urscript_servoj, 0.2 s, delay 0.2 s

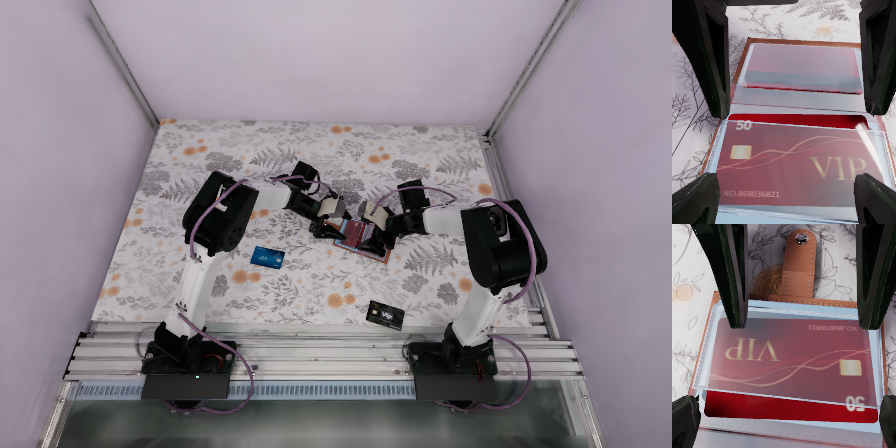R joints 15 106 49 -8 -39 -52, 328 -110 25, 17 69 -71, 97 -25 -2, 87. L joints -29 136 87 -16 60 62, 351 -55 21, -24 -86 -45, -96 26 0, 66. Camera -110 4 850, 49 -4 -87, 0 -100 4
servoj([0.2691, 1.8582, 0.8638, -0.1342, -0.6763, -0.8995]) # right
rq_move(17) # right
servoj([-0.5103, 2.3798, 1.5149, -0.2797, 1.0529, 1.0888]) # left
rq_move(74) # left

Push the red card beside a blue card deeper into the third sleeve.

servoj([0.2677, 1.8578, 0.8614, -0.1325, -0.6524, -0.8939]) # right
rq_move(15) # right
servoj([-0.5118, 2.3805, 1.5212, -0.2940, 1.0260, 1.0773]) # left
rq_move(77) # left
